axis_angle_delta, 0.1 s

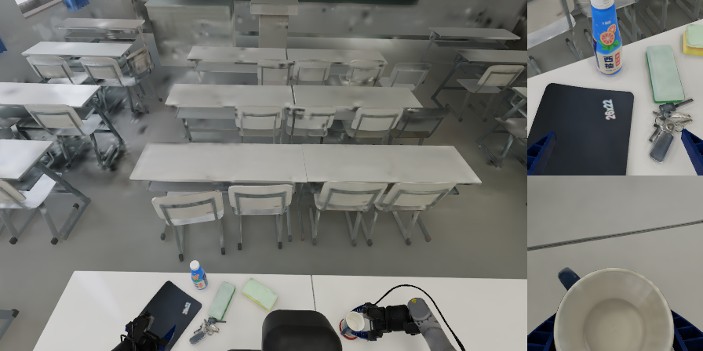R 290 -355 95, 11 70 -71, 99 -16 0, 78. L 237 418 245, 74 -30 -60, -38 -93 0, 102. Camera -65 54 1361, 69 -1 -72, 1 -100 2

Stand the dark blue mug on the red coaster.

right position: 0.2 -0.3 -1.0; rotation: -0.03 0.17 -0.99 0.4; gripper: 4.3
